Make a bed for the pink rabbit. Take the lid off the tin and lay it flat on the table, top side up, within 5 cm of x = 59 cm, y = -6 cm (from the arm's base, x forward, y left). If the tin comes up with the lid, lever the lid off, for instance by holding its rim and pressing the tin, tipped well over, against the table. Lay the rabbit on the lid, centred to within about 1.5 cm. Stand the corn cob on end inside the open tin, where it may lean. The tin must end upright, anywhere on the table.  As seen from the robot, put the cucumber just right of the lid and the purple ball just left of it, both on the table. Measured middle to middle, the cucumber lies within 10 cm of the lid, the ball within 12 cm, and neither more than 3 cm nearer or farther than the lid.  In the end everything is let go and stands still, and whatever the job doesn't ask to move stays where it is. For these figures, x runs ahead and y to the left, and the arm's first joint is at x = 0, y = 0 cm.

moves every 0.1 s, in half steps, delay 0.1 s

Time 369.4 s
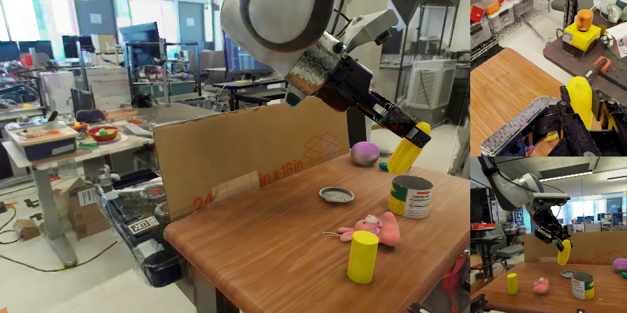C519 R574535364583555489485501401027e574424296

R534494542492500467490
R532494539491500470490
R529498536491498472490
R523500530491498477490
R514510524493500483490
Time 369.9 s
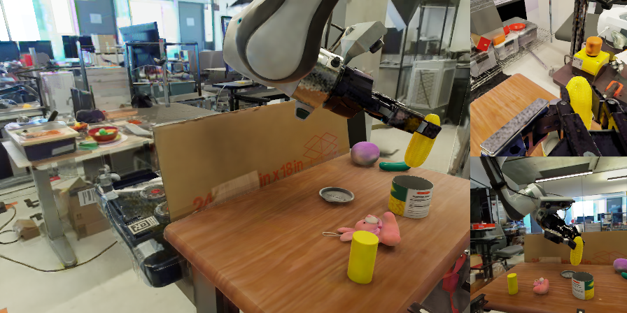C519 R581533369591539487485502401027e569433299

R509516520494500487490
R505520518493500490490
R507522517493500490490
R507524517493500490490
R507520514494500492490
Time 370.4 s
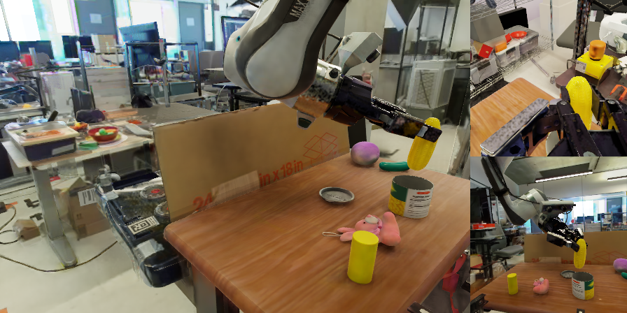C519 R581536370593536487485502401027e567436300

R506514515493500493490
R505510514494500495490
R504506512494500495490
R504504512494500495490
R505506511494500495490
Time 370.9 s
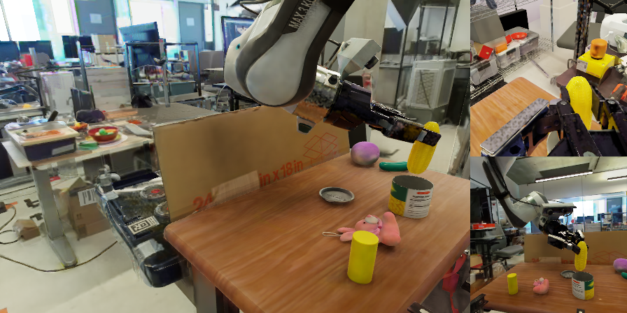C519 R582537371593534487485502401027e567439301

R502508511495500496490
R502508506
R499506503
hold
R497498499
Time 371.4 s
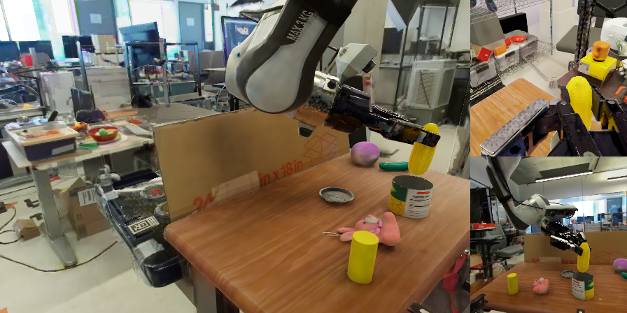C519 R583538372594532486485500401027e567441303

R497496499
R499496498
hold
R503498498
R503498498
R502498496
R502498496
R503498498
R502518496
R502538496
R502556496
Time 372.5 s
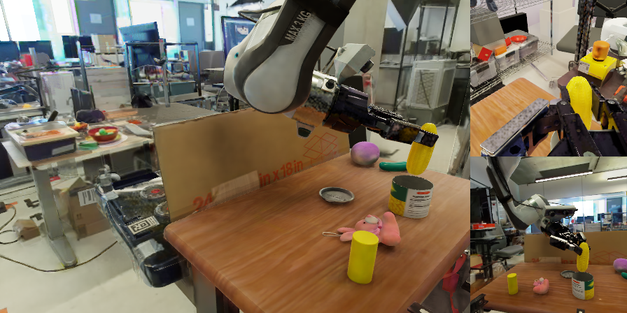C519 R582538372594532486485500401027e566442303

R502568499
R501568502
R498564504
R495556506
R490548507505502504490
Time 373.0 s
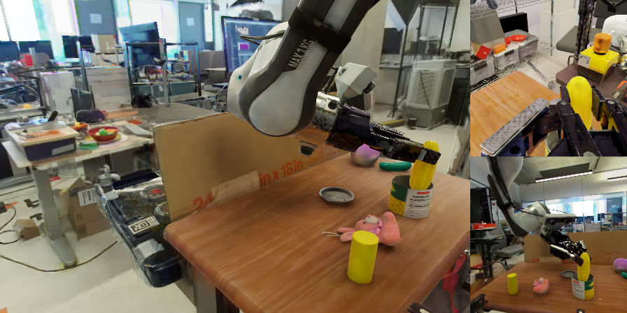C519 R584546371594531487487498401027e565446305

R490544507505502504490
R490540507505504504490
R490540507505504504490
R492540506505504504490
R491542504506504505490
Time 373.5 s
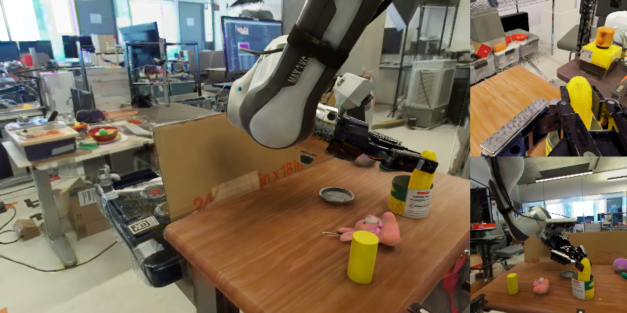C519 R584550371594530487487497401027e565448305

R491538504506504505490
R489532502506504505490
R489528502505504504490
R489524502505504504490
R491524501505504504490
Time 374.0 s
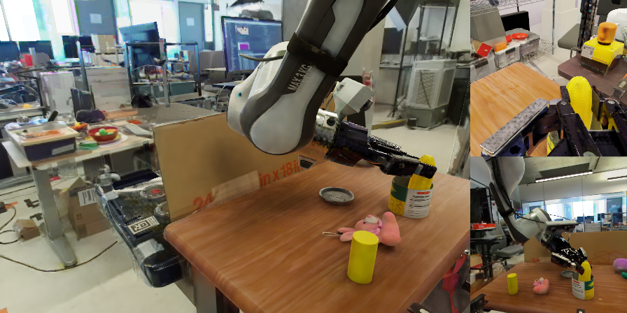C519 R583552372594530487487498401027e565450306

R491524501505504504490
R494520502505504504490
R496514501
R498508501
hold
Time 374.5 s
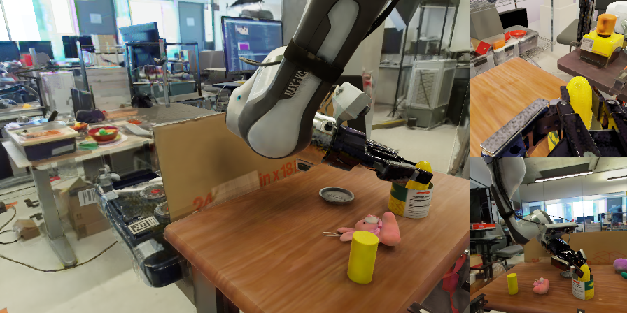C519 R582555372594532486486500401027e564452306

hold
hold
hold
hold
R502498499500500500530
R502498499500500500530
